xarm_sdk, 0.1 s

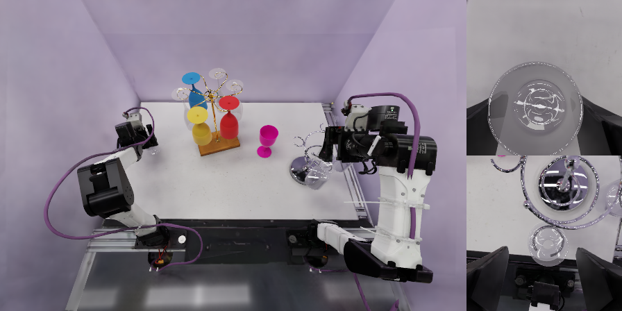R 210 -306 328, 61 8 -79, 5 -100 -6, 74. L 435 428 97, 82 13 -55, 20 -98 7, 68. Camera -110 11 858, 51 0 -86, 0 -100 0
right.set_servo_cartesian([210.1, -305.8, 328.2, -175.3, -37.7, 0.3])
right.set_gripper_position(689)
left.set_servo_cartesian([435.1, 427.6, 96.5, 173.1, -56.1, 17.2])
left.set_gripper_position(640)

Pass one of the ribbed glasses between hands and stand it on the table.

right.set_servo_cartesian([208.7, -305.0, 315.5, -174.7, -33.8, 0.3])
right.set_gripper_position(693)
left.set_servo_cartesian([440.1, 436.3, 85.2, 179.3, -59.5, 12.5])
left.set_gripper_position(535)
